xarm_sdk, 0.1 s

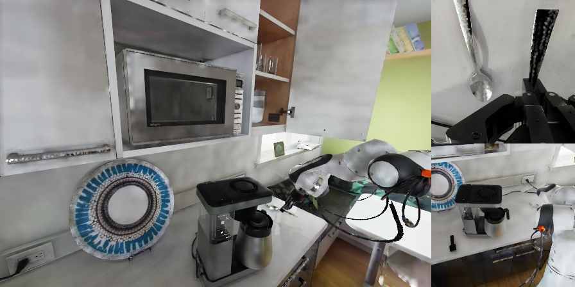R 695 -228 52, 44 23 -87, -46 89 0, 7. Camera 137 613 647, 83 -52 -21, -53 -85 3
arm.set_servo_cartesian([694.7, -227.8, 52.5, 179.8, 29.7, -152.7])
arm.set_gripper_position(70)

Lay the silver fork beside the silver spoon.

arm.set_servo_cartesian([695.6, -235.7, 37.4, 180.1, 29.6, -152.7])
arm.set_gripper_position(0)
